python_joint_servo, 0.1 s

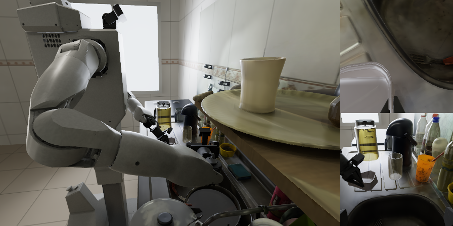R joints -14 -71 41 87 -65 25 70, 482 -330 400, 13 99 -9, 99 -13 0, 89. L joints 11 40 -65 -113 55 34 -45, 387 20 188, 59 -24 -77, -48 -87 -10, 2. Camera 260 -955 784, 13 93 -34, 99 -14 0
right.servo_j([-0.252, -1.237, 0.722, 1.514, -1.141, 0.429, 1.217])
right.gripper.move(0.089)
left.servo_j([0.185, 0.693, -1.139, -1.967, 0.957, 0.586, -0.792])
left.gripper.move(0.002)

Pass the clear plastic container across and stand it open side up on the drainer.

right.gripper.move(0.090)
left.gripper.move(0.033)
